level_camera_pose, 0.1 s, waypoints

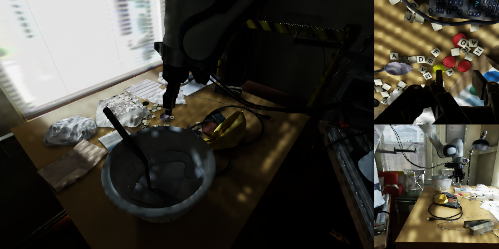R -55 377 530, -16 99 2, -19 -1 -98, 44. Camera 520, 0 65 76, 100 0 0
R486594383484599502481499402044

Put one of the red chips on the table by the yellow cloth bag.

R475597383482598503480499402043
